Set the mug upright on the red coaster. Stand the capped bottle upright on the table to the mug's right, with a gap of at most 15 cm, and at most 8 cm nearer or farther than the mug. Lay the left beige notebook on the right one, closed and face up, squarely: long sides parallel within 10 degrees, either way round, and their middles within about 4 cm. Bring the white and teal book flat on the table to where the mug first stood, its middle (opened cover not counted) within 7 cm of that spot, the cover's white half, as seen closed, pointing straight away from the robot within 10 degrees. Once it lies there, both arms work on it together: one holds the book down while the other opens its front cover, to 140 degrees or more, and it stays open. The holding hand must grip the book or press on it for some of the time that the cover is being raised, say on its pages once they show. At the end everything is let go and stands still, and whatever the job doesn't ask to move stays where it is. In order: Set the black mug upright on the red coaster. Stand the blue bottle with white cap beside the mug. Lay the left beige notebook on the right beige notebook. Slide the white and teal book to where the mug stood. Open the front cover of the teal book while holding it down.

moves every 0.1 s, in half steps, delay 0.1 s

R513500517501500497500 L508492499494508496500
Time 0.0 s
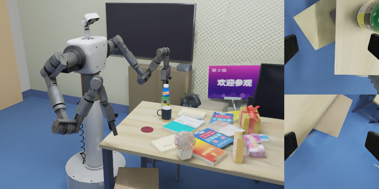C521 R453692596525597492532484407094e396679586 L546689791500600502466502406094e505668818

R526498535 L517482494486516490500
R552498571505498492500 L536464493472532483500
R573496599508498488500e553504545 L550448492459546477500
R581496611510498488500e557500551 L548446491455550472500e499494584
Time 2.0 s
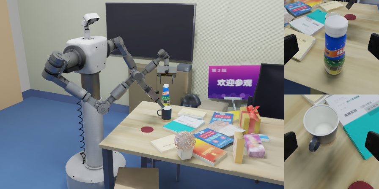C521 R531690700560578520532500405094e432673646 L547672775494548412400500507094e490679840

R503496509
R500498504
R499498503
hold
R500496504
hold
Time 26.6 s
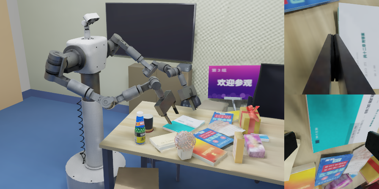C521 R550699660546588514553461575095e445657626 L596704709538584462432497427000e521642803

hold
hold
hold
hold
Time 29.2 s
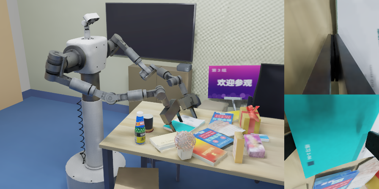C521 R559718668543589514556462574095e448652640 L598721707538585463431500428000e517645795

R489496591517528511500 L519500546506524500500
R477496606519542512500 L521500539506538500500
R464498605519544510500 L508496523504544500500
R453498598521548509500 L495496508504546499500
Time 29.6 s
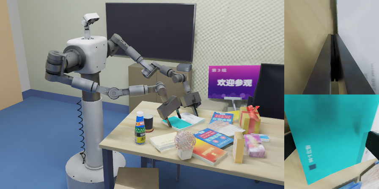C521 R554718688539591514578460548095e448651651 L602721716528587459414504449000e520641799

R442500585522548509500 L478498493506544498500
R437498579524548506500 L463498482506544498500
R432500564523550504500 L448496468505546496500
R425500557523548504500 L438498459505546496500
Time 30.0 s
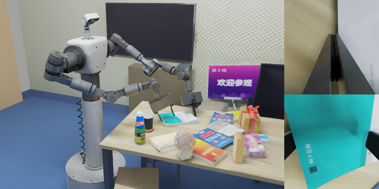C521 R540717705539591514591460508096e439661660 L595721713516588456402509483000e521636795

R424500547524548502500 L424500449503548497500e488502466
R425498540525550499500 L415498442503546497500
R425502528523548498500e433562503 L407502438505544496500
R428502520522544496500e437558491 L403502433504544494500
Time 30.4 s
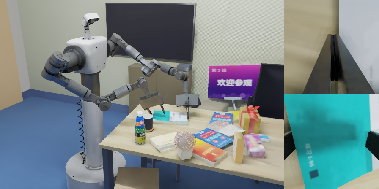C521 R524716715545588515586462465096e425674667 L578720701503590456403513520000e519637789

R439504503518528496500 L421500448502528495500
R449504493514516497500 L436502466501514497500
R466504489509508497500e476528464 L460504483501508497500
R480504492506502498500e496516455 L476504494
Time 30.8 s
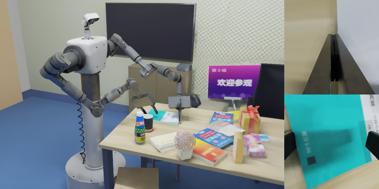C521 R513716715550585518578465448096e415683664 L563720691499590456407516534000e516641787

R495502491 L489502500
hold
hold
hold
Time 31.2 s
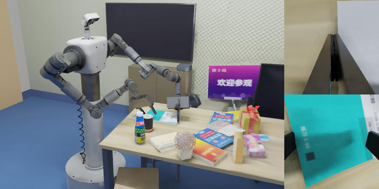C521 R512717714550585519578466448096e414684660 L563720691499590456408516535000e516642787

R497500499 L504502499
R494500500 L508502497
R487496505 L515490494
R483494506e511500477 L520480491
R487470505e528488473 L507456506502500499500
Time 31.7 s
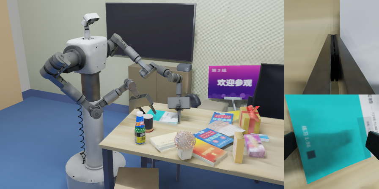C521 R510716715550584519578465447096e416684660 L565720691498590457407515535000e516640787

R493446498 L491436522504500499500
R497458486487500505460 L467460567511500496500
R499476475477502508460 L442490609518498496500
R500490466472502510460e562454490 L431504626519500495500e492572599
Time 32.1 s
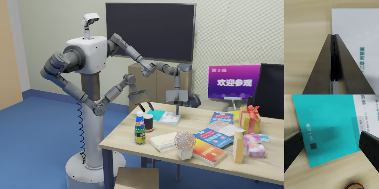C521 R509707711548587510579463450060e423679658 L557710703500593464407514534000e519643798

R500502460469500514460e565450487 L432502627521500494500e482570583
R505502456466500512460 L430504624521498494500
R502502459466500512473 L430502624519498495500
R501504461468500512494 L434502620519500495500
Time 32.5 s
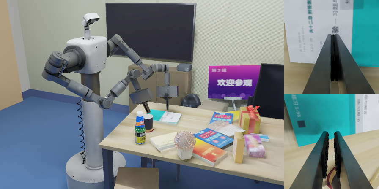C521 R508709702538592488583460460000e433670658 L541710729504598478407512536000e516655816

R501504463470502511500 L437500617519500495500e467550550
R500502477479502508500 L454500583513498495500e463554526
R500500487489500504500 L467502550508498497500
R500498494494500502500 L486502524
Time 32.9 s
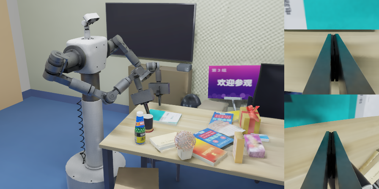C521 R508709696532591473585460466000e437664662 L531710748508599489407511536000e512661825

L498502507
hold
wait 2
R502510499 L500508500
R502518499 L499516498
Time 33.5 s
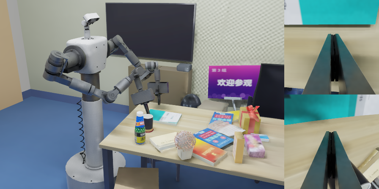C521 R508710696532590472585459466000e437664662 L530710748508599489407512536000e511663827

R503534497 L497536499
R504550494 L496552500e464542494
R503548497 L495550498e461546487
R504540500 L491542493501500502500
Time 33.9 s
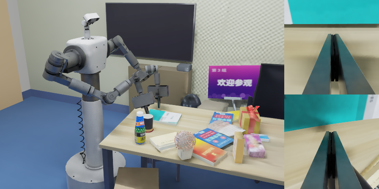C521 R509718696532590472585459466000e436666662 L530720749508599490408511536000e507667826

R505522507 L492524490
R505508513 L494508485
R504502511 L495502487e483518476
R502500506 L497500491e481520477
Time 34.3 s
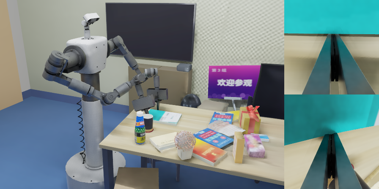C521 R510722697531590471585460466000e435667663 L529723746508599490408511537000e504671824

R503492503 L496500495
R503486501
R503476501
R505468502
